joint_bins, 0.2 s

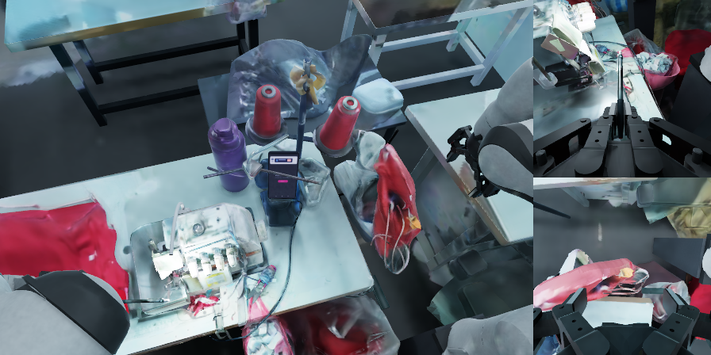R joints 0 -40 1 -152 -1 112 44, 334 -347 320, 0 -2 -100, -100 -4 0, 85. L joints -10 11 52 -137 -36 94 127, 314 470 169, -12 -78 -61, -96 24 -12, 8. Camera 53 176 1048, 47 -13 -87, -27 -96 0

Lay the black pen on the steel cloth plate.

128 128 128 128 128 128 128 255 125 144 115 147 128 123 140 0
